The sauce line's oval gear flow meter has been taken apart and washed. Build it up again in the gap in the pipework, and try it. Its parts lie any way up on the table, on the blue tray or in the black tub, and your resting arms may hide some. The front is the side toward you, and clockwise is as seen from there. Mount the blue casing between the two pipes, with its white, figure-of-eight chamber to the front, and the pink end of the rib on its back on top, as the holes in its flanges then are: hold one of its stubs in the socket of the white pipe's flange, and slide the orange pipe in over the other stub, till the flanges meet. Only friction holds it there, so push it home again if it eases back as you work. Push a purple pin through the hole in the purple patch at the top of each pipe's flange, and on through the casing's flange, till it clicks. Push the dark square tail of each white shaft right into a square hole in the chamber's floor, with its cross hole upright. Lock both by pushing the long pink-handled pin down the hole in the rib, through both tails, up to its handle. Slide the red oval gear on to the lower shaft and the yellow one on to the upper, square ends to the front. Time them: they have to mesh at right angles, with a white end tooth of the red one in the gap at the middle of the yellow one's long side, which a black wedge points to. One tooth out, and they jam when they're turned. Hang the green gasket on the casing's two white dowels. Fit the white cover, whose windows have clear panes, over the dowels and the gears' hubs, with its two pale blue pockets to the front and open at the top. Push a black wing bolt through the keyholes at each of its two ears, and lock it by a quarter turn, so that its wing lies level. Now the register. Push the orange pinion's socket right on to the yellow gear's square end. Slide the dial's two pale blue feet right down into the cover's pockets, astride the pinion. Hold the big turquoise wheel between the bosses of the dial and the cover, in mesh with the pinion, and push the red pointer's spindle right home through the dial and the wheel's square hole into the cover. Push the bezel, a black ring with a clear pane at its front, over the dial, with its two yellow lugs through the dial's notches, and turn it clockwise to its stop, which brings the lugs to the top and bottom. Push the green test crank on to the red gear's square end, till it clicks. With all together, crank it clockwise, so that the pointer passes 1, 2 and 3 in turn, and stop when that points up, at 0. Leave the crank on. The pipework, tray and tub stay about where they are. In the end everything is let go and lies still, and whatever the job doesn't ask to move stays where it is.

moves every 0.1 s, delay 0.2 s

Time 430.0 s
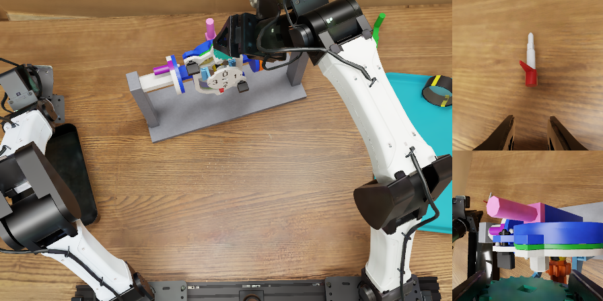C571 R500653352433568530574562525059 L383712352459577549591538517024

R497503498500500498490
R493507496501501495490
R493507497501501495490
R494506497500500496490
R493505496
R493504498501499498490
R492501498
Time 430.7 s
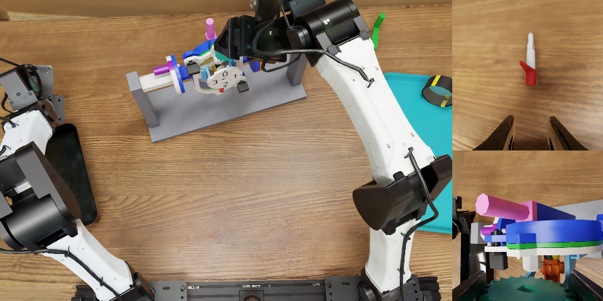C571 R501655352437571531577559523059 L383712352459577549591538517024

R491501497502499498490
R491502497
R491502497501499498490
R491503497
R491503497501500498490
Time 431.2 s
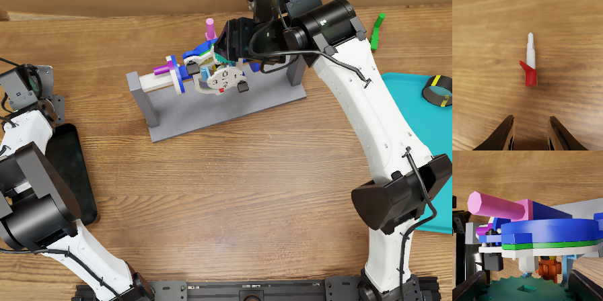C571 R500656352439572531579557523059 L383712352459577549591538517024

R491502497
R492502497
R493502497
R493501497
R492501497
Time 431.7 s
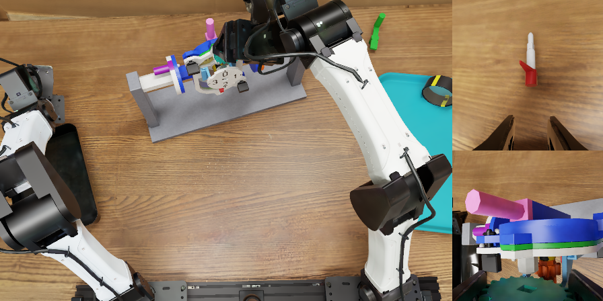C571 R500657352440573532580555523059 L383712352459577549591538517024

R493501497
R495502499501499499490
R498503500501499498490
R498506500502499496490
R497508500504498493490
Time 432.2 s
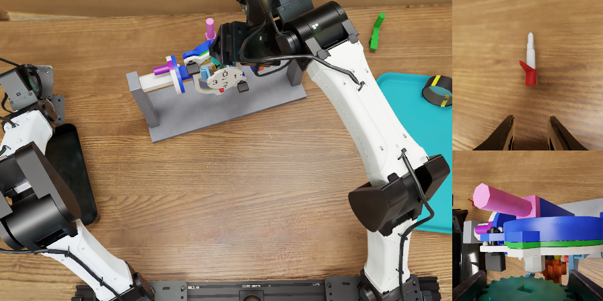C571 R498657351440574532580554525059 L383712352459577549591538517024

R496511500504498492490
R497512500504498492490
R498513501503499492490
R499511501502499493490
R499511501502499494490
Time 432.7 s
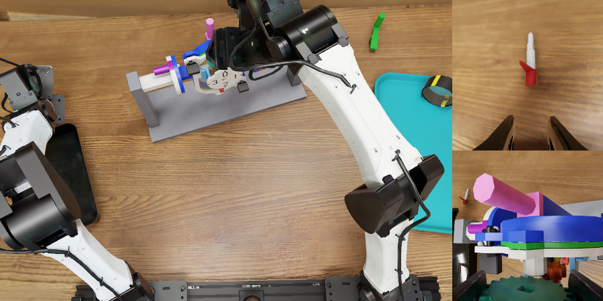C571 R497659351445576534583548527059 L383712352459577549591538517024

R499510501502500494490
R500507500501500495490
R501505501501499497490
R501504501
R502503501
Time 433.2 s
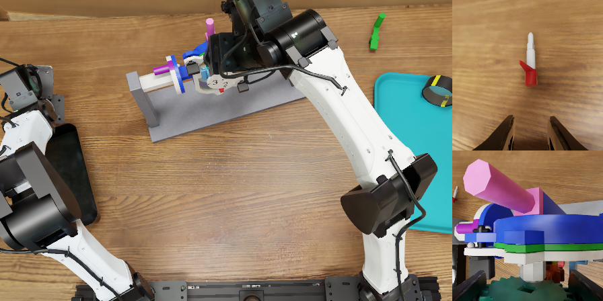C571 R496661351450578536586542528059 L383712352459577549591538517024

R502503501
R502503501
R502503500
R502502501
R501501501
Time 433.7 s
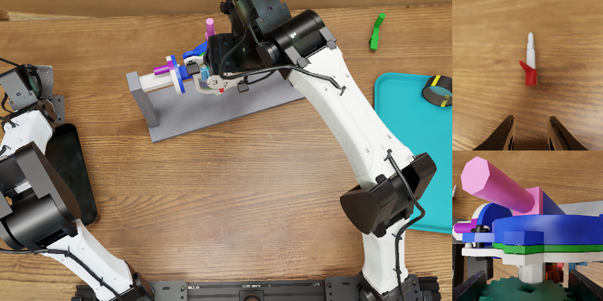C571 R496662351450579536586541529059 L383712352459577549591538517024

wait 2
R502500502499501501490
R503500503499501503490
R501501503498501505490
R500502502497500506490
R500500500497500506490
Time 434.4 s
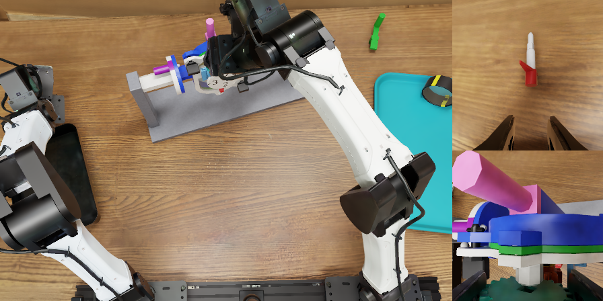C571 R496663351450579536586541530059 L383712352459577549591538517024

R501499500498500506490
R501499500499501504490
R502499501499502502490
R503498501
R503498501
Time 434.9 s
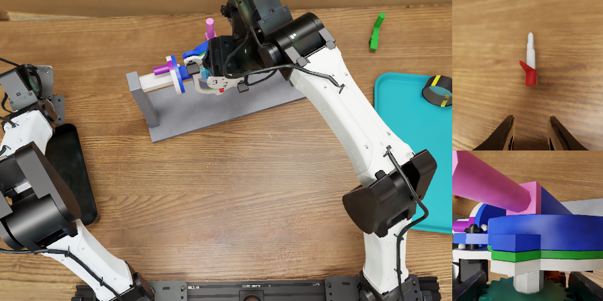C571 R495665351446578533584546530059 L383712352459577549591538517024

R503498501
R503498501
R502498501
R503498501
R503498501
R502499501
R502498501
R502498501
R502498501
R502498501
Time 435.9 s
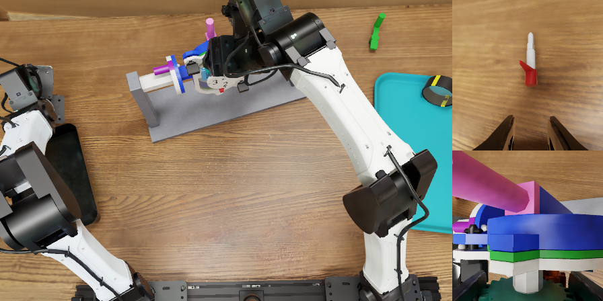C571 R495665351446577532584547529059 L383712352459577549591538517024

R502498500
R502499500
R502498501 L497506504
R503498501 L494511507
R503498501 L491518512
R502498501 L488516516
R502498501 L486508520
R502498501 L488497518503500502500
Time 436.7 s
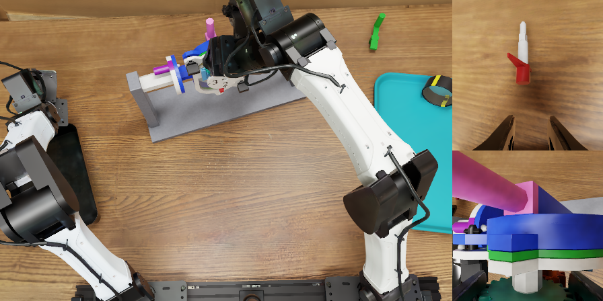C571 R495665351445577532584547528059 L383720353460579547592537516024

R502498501 L489494517504500502500
R502498501 L489496516503500502500
R502498501 L490495514503500502500
R502498501 L492492512503501502500
R502498501 L493488511504501502500
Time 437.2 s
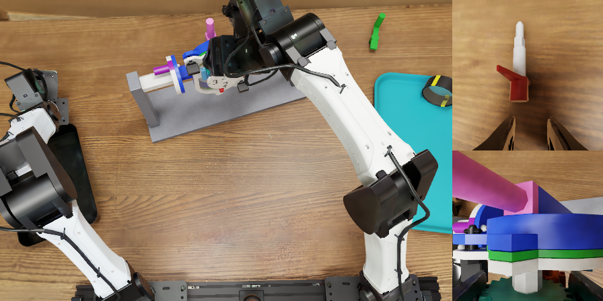C571 R495665351445577532584547528059 L380726356460579547592537516024

R502498501 L492487512504501502500
R502498501 L492489512503501502500
R502498501 L492492514503501502500
R502498501 L492495514503501502500
R502498501 L493495513503501502500
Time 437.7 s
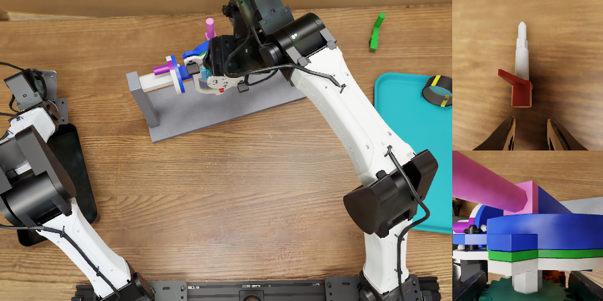C571 R495665351445577532584547528059 L379726357460579547592537517024

R501498501 L493496512503501502500
R501498501 L493497511
R501498501 L494497509
R501498501 L496497507
L496497506
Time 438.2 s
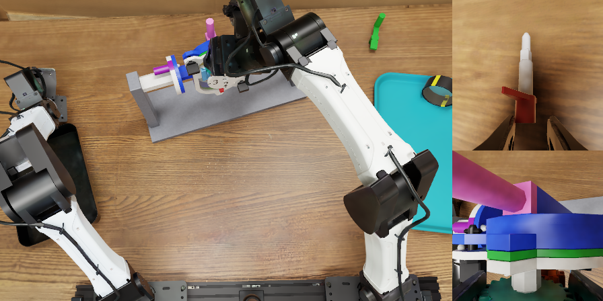C571 R495665351445577532584547528059 L378727359459577548591537518024

L496497506
L497497506
L498497505
L499497504
L499498503
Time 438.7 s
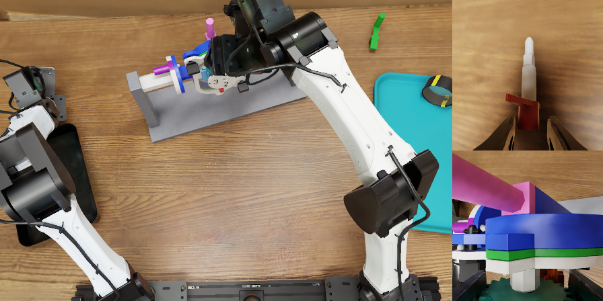C571 R496665351445577532584547528059 L377727360459577549591538518024

L500498502
L500498501
L500498501
L500498501
L500498501
L500498501
L500498501
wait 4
R498499499 L500499500500500500475
R497500498 L500499500500500500475
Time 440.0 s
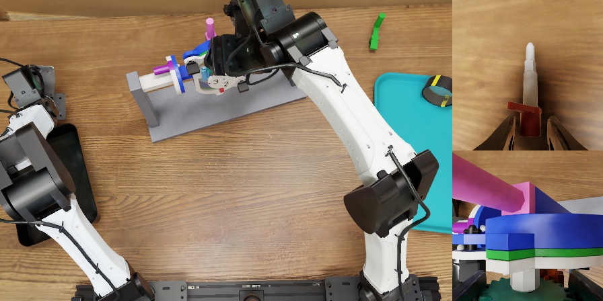C571 R496665351446577532584547528059 L376726361459577549591538517024

R497500498 L500499500500500500488
R497500498 L500499500500500500488
R497500498 L501495500500500500488
R497500498 L501492500
R497500498 L505479497
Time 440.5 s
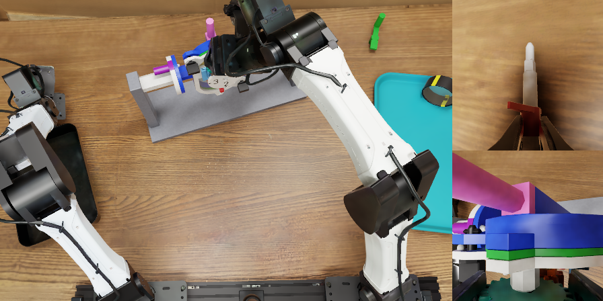C571 R496665351446577533584547528059 L376726361459577549591538517013

R497500498 L509466494
R497500498 L518450482499501502490
R497500498 L524437474499502504490
R497500498 L534435460497503505490
R497500498 L541441452495504506490
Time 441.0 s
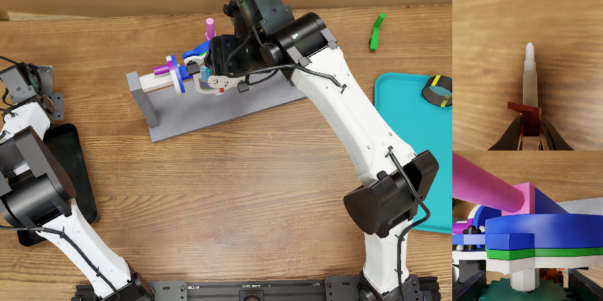C571 R496665351447578533584546528059 L379720356461580546592536515013

R497500498 L545454442493504507490
R497500498 L544463437492504507490
R497500498 L542471433492504508490
R497500498 L540476433492504508490
R498500498 L545475449498500505490
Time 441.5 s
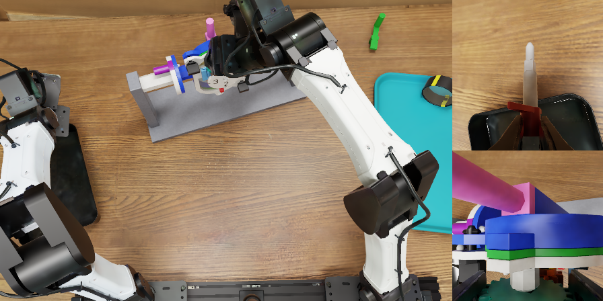C571 R496665351447578534584546528059 L396699335460582541591541507013

R498500498 L549472467505497503490
R498501499 L557466488516493498490
R498501499 L562463497522488493490
L565461497526485486490
L564460493528483481490
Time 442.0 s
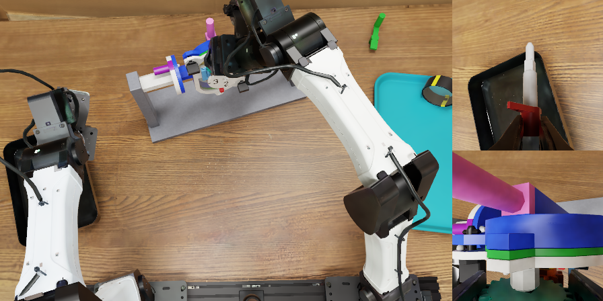C571 R496665351447578534584546528059 L418684322460578547590543505013

L561455487530482476490
L560452483530482473490
L557450476530482467490
L554447472530483462490
L546448465528483457490
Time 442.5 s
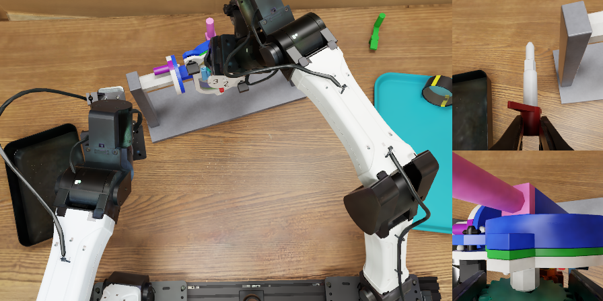C571 R496664351447578534584546527059 L448668319474569568596514523013

L540450461525485453490
L533458463520487451490
L529463466516489451490
L534481487511492457490
L540494505508494462490
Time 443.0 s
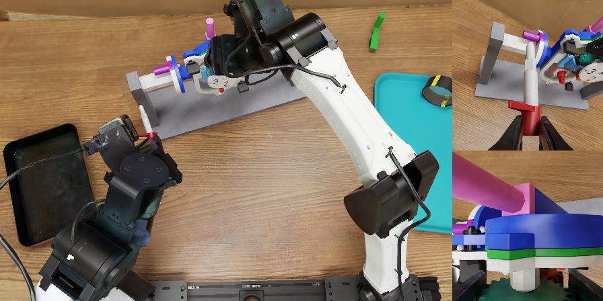C571 R496664351447577534584546527059 L470649304501551586586455525013

L547519525503497470490
L552542534499501478490
L556556533498505482490
L556561527499509483490
L544557521498510486490
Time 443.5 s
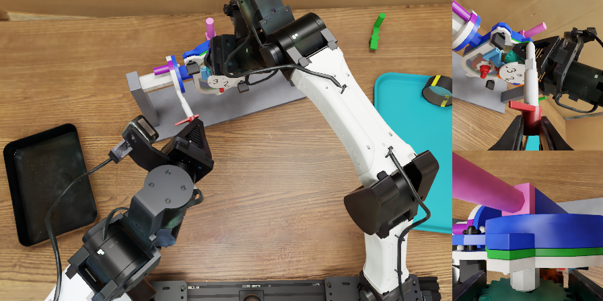C571 R496664351447577534584546527059 L490645312521531593553416516013

L533550517498510488490
L518535513497508493490
L505527511496505497490
L500516504497503499490
L499512499
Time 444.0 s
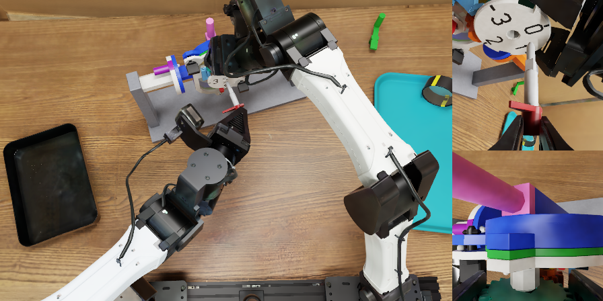C571 R496664351447577534584546527059 L506661323535523591538408509013

L499511497
L498511498
L497511498
L497511498
L497510498
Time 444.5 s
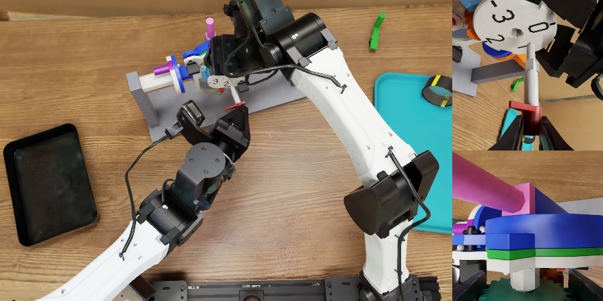C571 R496664351446577534584546528059 L507662324538524589538408509013

L498506498
L499502499
hold
hold
hold
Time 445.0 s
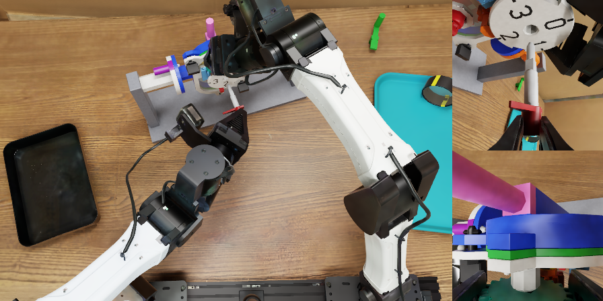C571 R496664351446577534584546528059 L506665324537526589538408510013

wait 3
L499499500
L498499501
L497498503500502500490
L496498504500503500490
L497498504500504500490
L499497504500505501490
L500497504501505502490
L501496505501504502490
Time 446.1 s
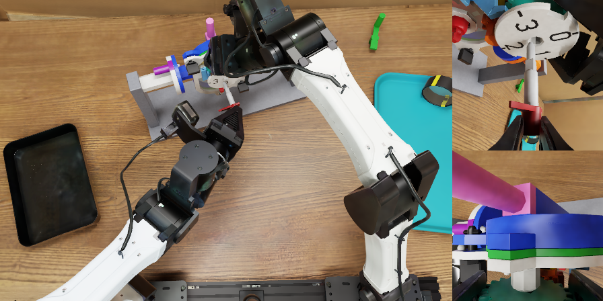C571 R496664351446577534584546528059 L504665326538526589537408511013

L502496506501503502490
L502496508501502502490
L501496510
L500495511
L499492512
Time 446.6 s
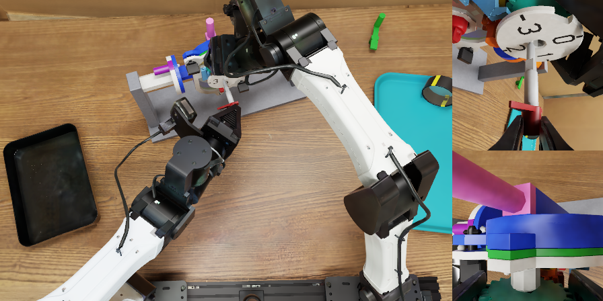C571 R496664351446577534584546528059 L504666326542527587537408511013

L497491512503499502490
L497490512503498502490
L496489512503498501490
L496489512503497501490
L496489512503497501490
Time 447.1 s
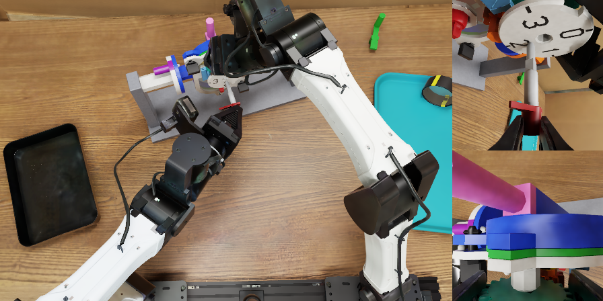C571 R496664351446577534584546528059 L504667327544528585538408511013

L496489511504496502490
L496489511504496502490
L495488511504496501490
L495488511503496501490
L495488511503496501490
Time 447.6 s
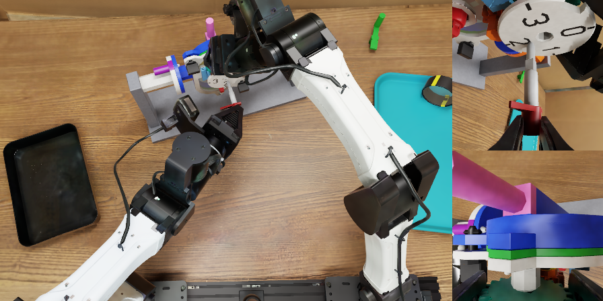C571 R495664351446577534584546528059 L505667327545528585538408510013

L494488511503496501490
L494488511504495501490
L494488510504495501490
L494488510503495501490
L494488510503495501490
L494488510504495501490
L494489510504495501490
L494489510504495501490
L496490507503496500490
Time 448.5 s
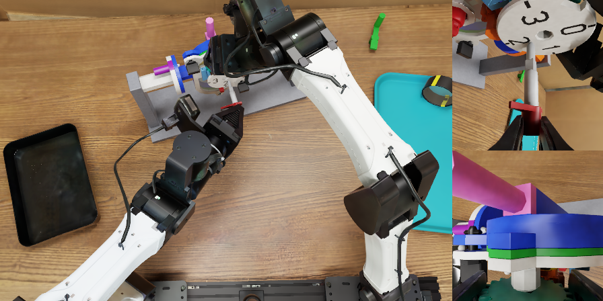C571 R495664352446577534584547528059 L505667327546529584538408511013

L498491504503497500490
L500494499502498500490
L502497494501499500490
L503495491501497500490
L503494489502495500490
L502494489502496499490
L503494489501496499490
L504495490501496499490
L505496490
L504496492
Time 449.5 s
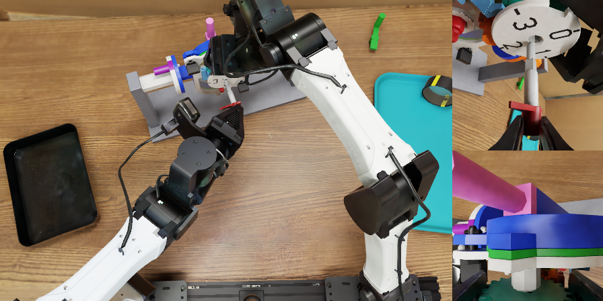C571 R495664351446577534584546528059 L505665326540527588539408510013

L502497495
L502497497
L503497499
L504497499
L504497499500503498490
